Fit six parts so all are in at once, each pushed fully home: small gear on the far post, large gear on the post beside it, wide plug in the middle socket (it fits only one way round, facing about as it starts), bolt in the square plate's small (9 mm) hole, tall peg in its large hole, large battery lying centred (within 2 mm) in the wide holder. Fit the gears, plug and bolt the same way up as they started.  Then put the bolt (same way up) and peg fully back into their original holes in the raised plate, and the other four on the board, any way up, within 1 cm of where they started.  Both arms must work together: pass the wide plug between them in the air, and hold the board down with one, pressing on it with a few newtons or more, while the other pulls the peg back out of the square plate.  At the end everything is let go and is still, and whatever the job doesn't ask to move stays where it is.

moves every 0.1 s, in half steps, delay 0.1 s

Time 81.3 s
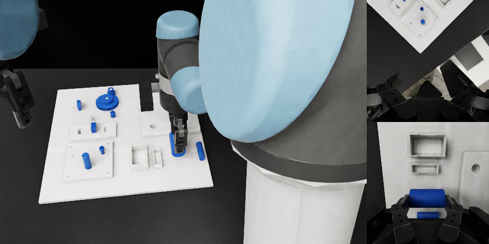C545 R495662391500600500486500599054 L428605353498600499577501436085

R368498486
R333500476
R392502481
R468504493
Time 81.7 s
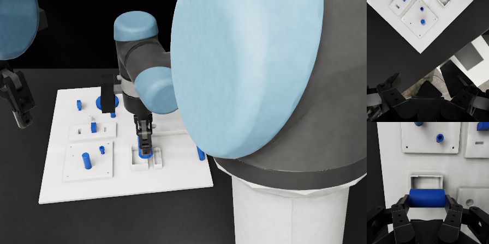C545 R474661388500600500486500599054 L428605353498600499577501436085

hold
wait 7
R502504499
R502510499
R502510499
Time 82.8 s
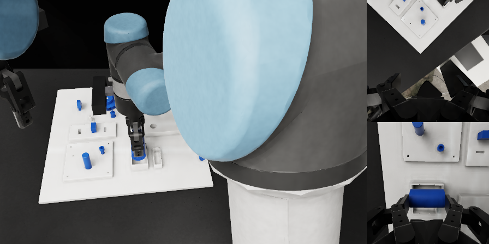C545 R472662388500600500486500599054 L428605353498600499577501436085

R502510499
R502508499
R502508499
R501508497
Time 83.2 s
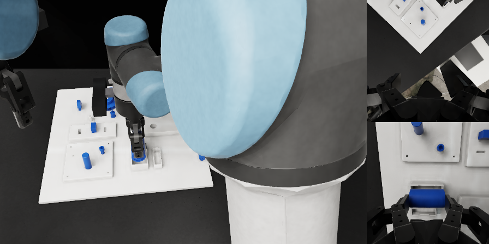C545 R472663388500600500486500599054 L428605353498600499577501436085

R501506497
R503506497
R503506497
R503508497
R501508497
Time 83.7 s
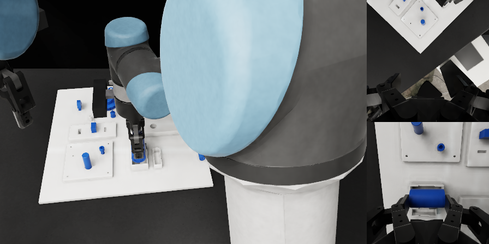C545 R472664388500600500486500599054 L428605353498600499577501436085

R501508497
R503508497
R503510497
R503510497
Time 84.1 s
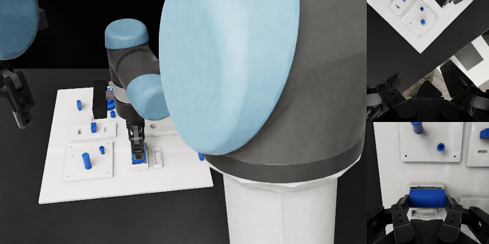C545 R472664388500600500486500599054 L428605353498600499577501436085

R501510497
R501508497
R501508497
R503506497
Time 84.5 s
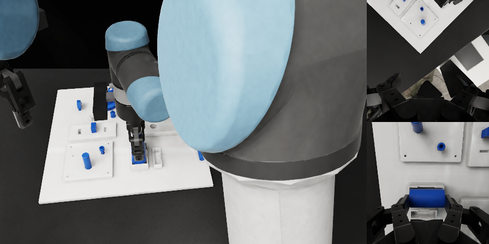C545 R472666388500600500486500599054 L428605353498600499577501436085

R503506497
R503506497
R501506497
R501506497
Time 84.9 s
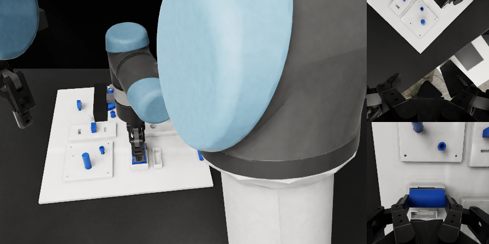C545 R472666388500600500486500599054 L428605353498600499577501436085

R502506499
R502506499
R502506499
R501508497
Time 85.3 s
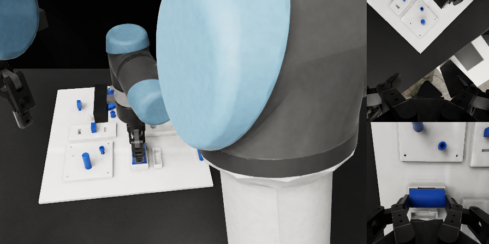C545 R472667388500600500486500599054 L428605353498600499577501436085

R501506497
R502506499
R500506500
R500506500
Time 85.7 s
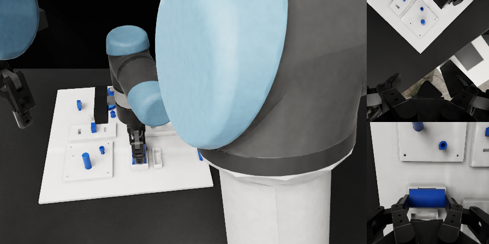C545 R472668388500600500486500599054 L428605353498600499577501436085

R500504500
R500502500
R499504498
hold
hold
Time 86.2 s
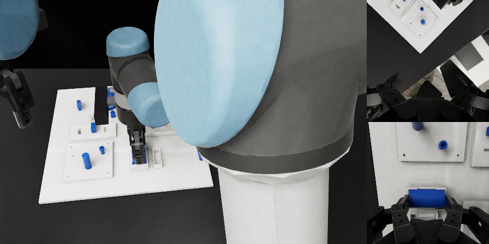C545 R472669388500600500486500599054 L428605353498600499577501436085

R500502500
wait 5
R500500500500502500530
R500500500500502500530
R502496499500500500530
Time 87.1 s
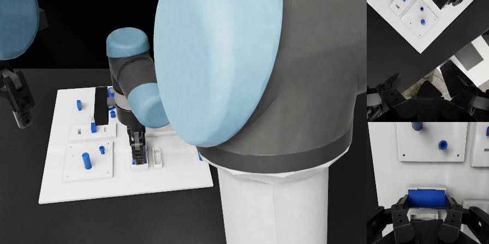C545 R472669388500600500487500599059 L428605353498600499577501436085

R502490499500500500522
R500476500500500500509
R500466500
R500456509487508506500
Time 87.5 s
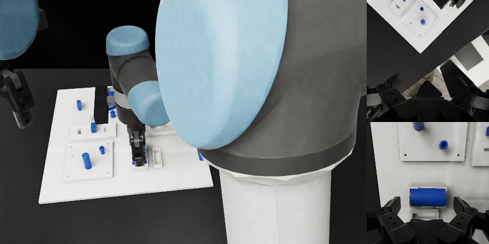C545 R472667388500600500487500599084 L428605353498600499577501436085

R500454515475514512500
R499452522465520516500
R501456522465520516500
R502456523465520514500
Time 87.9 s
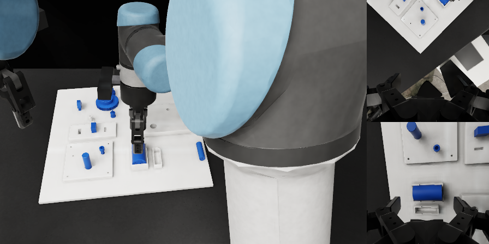C545 R472660390493598484494516599084 L428605353498600499577501436085

R502456523465520514500
R502456523465520514460
R502456523465520516460
R502456523465520516460
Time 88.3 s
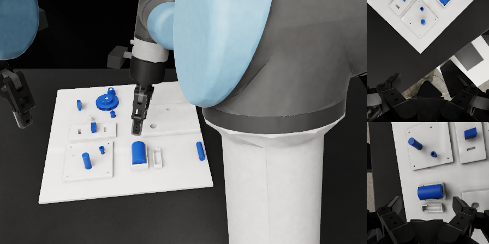C545 R472652393481591463504538592074 L428605353498600499577501436085

R502456523465520516472
R503456525465520514487
R502456528465520514500
R502456528465520514500
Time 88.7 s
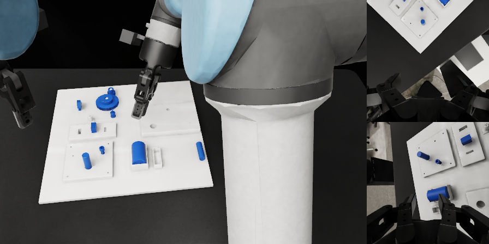C545 R473644397467578446510559580038 L428605353498600499577501436085

R501456526465520516500
R503456525465520516500
R504456527465520514500
R504456529465520514500
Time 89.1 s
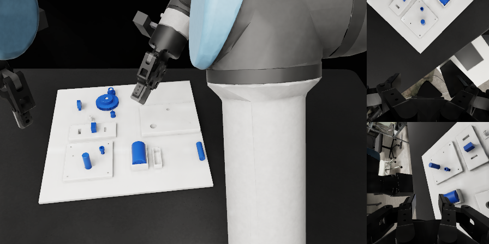C545 R473637401453560435512577563037 L428605353498600499577501436085

R503456530465520514500
R503456530465520516500
R503456530465520514500
R504456529465520514500
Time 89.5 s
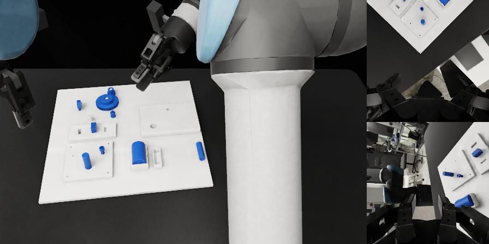C545 R473629405441540430511590542037 L428605353498600499577501436085

R504456529465520514500
R505456531465520514500
R503456531465520514500
R503458531465520514500
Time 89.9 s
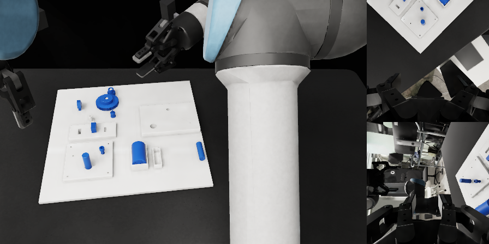C545 R473621410430517431506598518037 L428605353498600499577501436085

R505458531465522514500
R506472522478514510500
R503486512493506503500
R502498504
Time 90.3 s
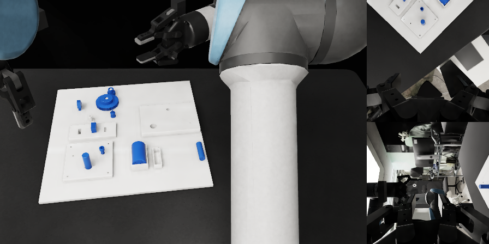C545 R474615414422500437500600500037 L428605353498600499577501436085

hold
R501496502
R501496502
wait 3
L502504510500502500500
L513518538500510500500
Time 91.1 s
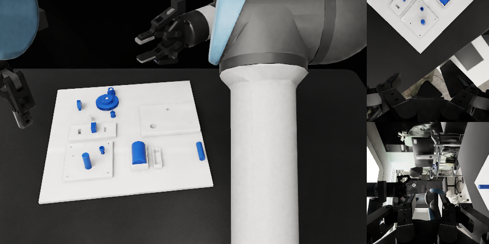C545 R474615414422500437500600500037 L429605353498600499577501436085

L524540577500522500500
L535566614500534500500
L536592637499542498500
L538616650499548498500
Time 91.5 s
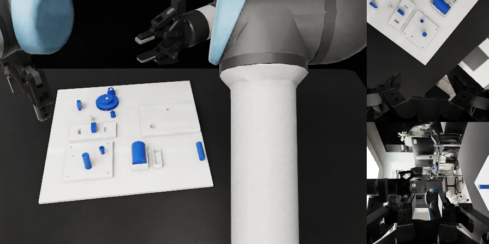C545 R474615415422500437500600500037 L433614368498600499566501425085

L537640653499552498500
L532658646502552499500
L523668628502550499500
L515664605500546500500
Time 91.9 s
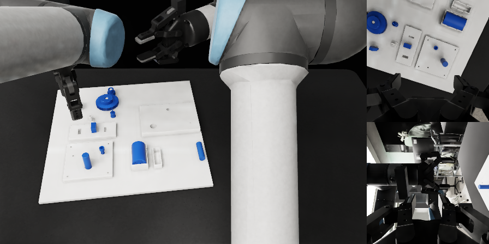C545 R474615415422500437500600500037 L440640395499600500538500408085

L509648582500540500500
L505618559500530500500
L501576535500520500500
L500534515499508498500
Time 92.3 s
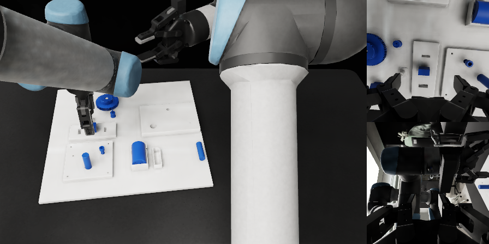C545 R474615415422500437500600500037 L441666409499600500516500401085

L500508504
hold
hold
hold
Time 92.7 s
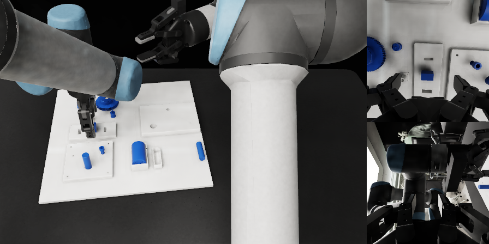C545 R474615415422500437500600500037 L442668410500600500514500401085

hold
hold
hold
L502500499
L504500498
L504502498
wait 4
L501500497501500502460
L502500499501500502460
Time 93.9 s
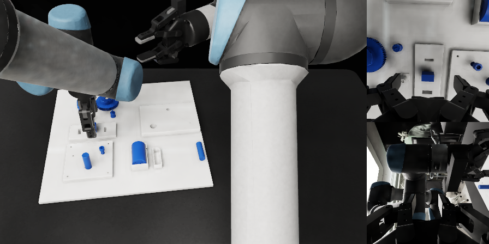C545 R474615415422500437500600500037 L442668410500600500514500401084

L500500500500500500460
L500498500500500500460
L500498500500500500460
L500498500500500500460
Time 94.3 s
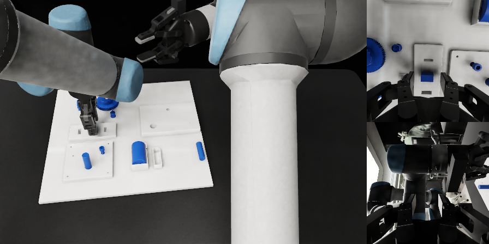C545 R474615415422500437500600500037 L442668410500600500514500401036

L500500500500500500470
L500500500500500500481
L500500500500500500481
L500500500500500500481
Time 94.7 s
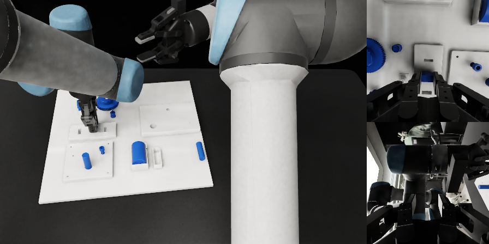C545 R474615415422500437500600500037 L442668410500600500514500401019

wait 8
L501496502
L500494504
L500490504
L501488502
L501486502
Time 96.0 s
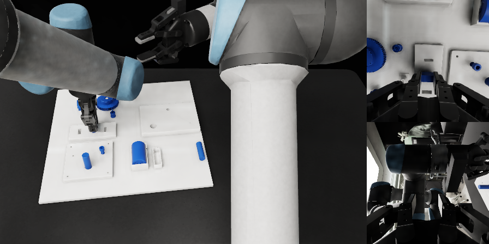C545 R474615415422500437500600500037 L442668410500600500514500401019

L499486503
L499486503
L499486503
L500480504
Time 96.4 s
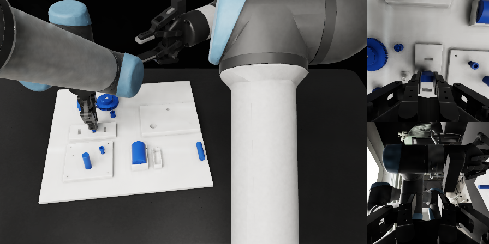C545 R474615415422500437500600500037 L442666410500600500514500401019

L500474504
L508464503507496486490
L516458501513492472490
L520454500517490461490
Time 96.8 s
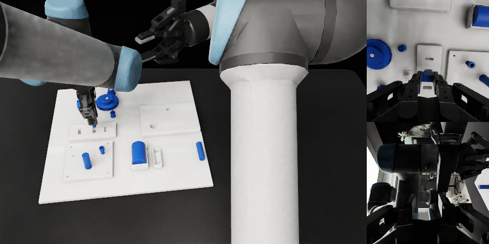C545 R474615415422500437500600500037 L443661410504600502515502401019

L520456500516490462490
L519458498516490462490
L519458498516488462490
L519456498516488462490
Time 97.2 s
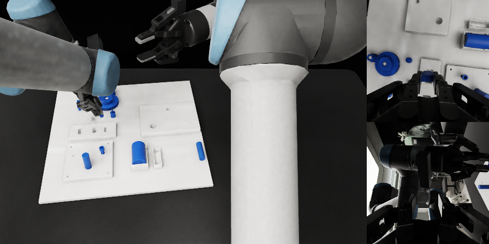C545 R474615415422500437500600500037 L447653410528595514522507403019

L519456498516488462490
L521456497516490462490
L520458495516488462490
L520456495516488462490
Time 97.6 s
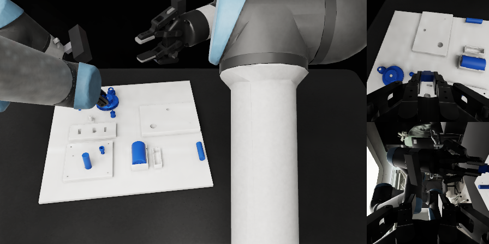C545 R474615415422500437500600500037 L451645410549583526531511406019

L518458496516488462490
L519460498516490462490
L521462497514490463490
L520462495514490463490
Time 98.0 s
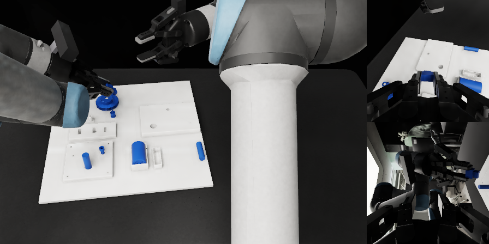C545 R474615415422500437500600500037 L455637410565566538541512409019

L520462495514488463490
L520462495514488463490
L520462495514488463490
L520464495514490463490
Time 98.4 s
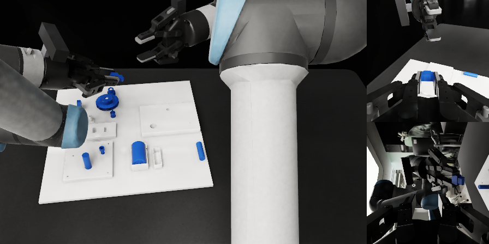C545 R474615415422500437500600500037 L459629410575545548550510414019

L521464497514490463490
L522464496514490463490
L522462496516488462490
L522462496516488462490
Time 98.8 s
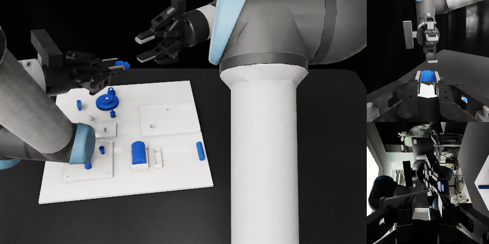C545 R474615415422500437500600500037 L463621409580520557557506418019

L523460498514490463490
L515476500509494476490
L507492501502498490490
L501504502
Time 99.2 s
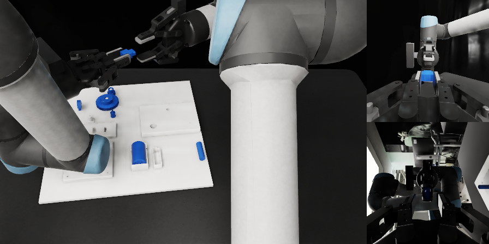C545 R474615415422500437500600500037 L467614408578500562562500422019

hold
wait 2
R497500497
R494500496
R494500496
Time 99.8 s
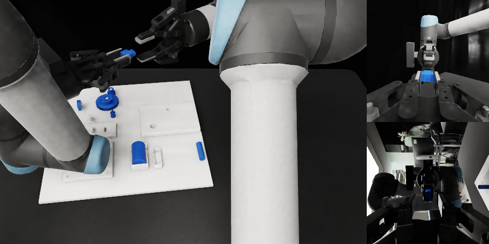C545 R474615414422500438500600500037 L467615408578500562562500422019

R493502494
R493502494
R490502493
R491502495
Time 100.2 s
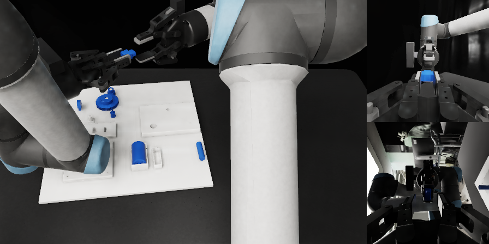C545 R473615414422500438500600500037 L467615409578500562562500422019

R490502493
R490502493
R490502493
R491502495
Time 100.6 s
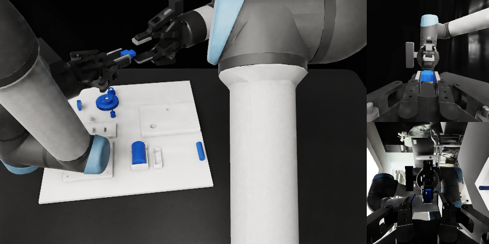C545 R472615414422501438500600501037 L467615409578500562562500422019

R493500494
R492500493
R493500494
R494502496
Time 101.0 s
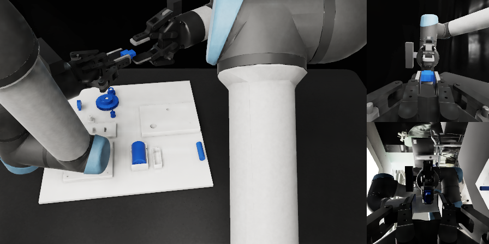C545 R472615413422500438500600500037 L467615409578500562562500422019

R497502497
R497502497
hold
hold
hold
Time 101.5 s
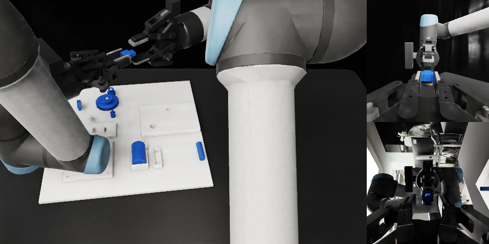C545 R471615413422500438500600500037 L467615409578500562562500422019

R500500500500500500462
R500500500500500500462
R500500500500500500465
R500500500500500500481
